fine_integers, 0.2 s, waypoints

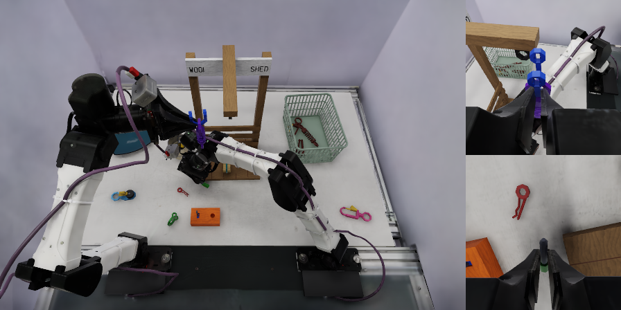R 265 134 63, 1 45 -89, 97 -23 -10, 7. L 213 103 461, 18 -98 -4, -98 -18 0, 6. Camera -165 14 956, 51 -1 -86, 0 -100 1
26517,13384,6296,-21839,-16750,-4114,746,21268,10315,46119,13724,-11420,13239,592

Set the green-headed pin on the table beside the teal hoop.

25978,9074,5055,-23676,-19135,-1005,0,21240,10312,46145,13721,-11422,13241,0
